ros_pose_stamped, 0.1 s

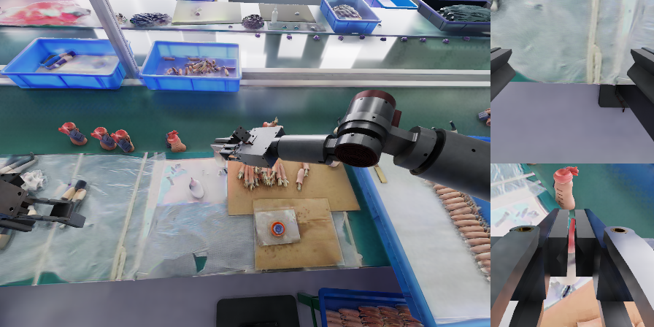R 542 153 125, 49 64 -58, 83 -56 9, 4. L 328 462 151, 3 -2 -100, 3 -100 3, 82. Camera 205 115 563, 53 -6 -85, -5 -100 4
right_pose: {position: {x: 0.5421, y: 0.1531, z: 0.1245}, orientation: {x: -0.776, y: -0.436, z: -0.419, w: 0.179}}
right_gripper: {position: 0.0042}
left_pose: {position: {x: 0.3278, y: 0.4616, z: 0.1506}, orientation: {x: 1.000, y: 0.016, z: 0.015, w: 0.013}}
left_gripper: {position: 0.0819}

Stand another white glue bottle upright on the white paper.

right_pose: {position: {x: 0.5146, y: 0.1779, z: 0.1107}, orientation: {x: -0.775, y: -0.447, z: -0.403, w: 0.193}}
right_gripper: {position: 0.0000}
